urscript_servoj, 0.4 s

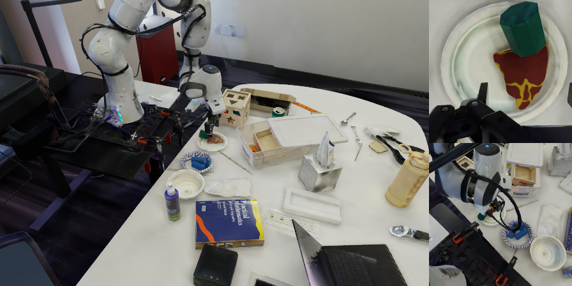R joints 15 38 4 -150 -7 189 27, 356 154 68, 0 7 -100, 7 100 7, 77. Camera 733 -928 984, -25 72 -65, 95 33 0
servoj([0.2613, 0.6583, 0.0653, -2.6159, -0.1142, 3.3033, 0.4730])
rq_move(32)

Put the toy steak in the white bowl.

servoj([0.2221, 0.8371, 0.0830, -2.5334, -0.1110, 3.4167, 0.5058])
rq_move(30)
